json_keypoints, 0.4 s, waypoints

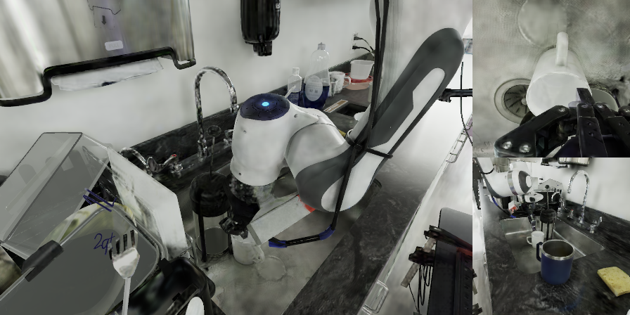R 561 189 -31, 19 -7 -98, 31 95 -1, 0. Camera 310 518 441, 53 -66 -53, -80 -60 -4
{"arm": {"points": [537.8, 197.6, 86.3, 558.0, 179.3, -30.9, 564.2, 198.4, -31.2]}}

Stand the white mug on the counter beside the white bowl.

{"arm": {"points": [532.7, 202.2, 85.7, 558.0, 166.9, -30.1, 568.7, 225.9, -30.2]}}
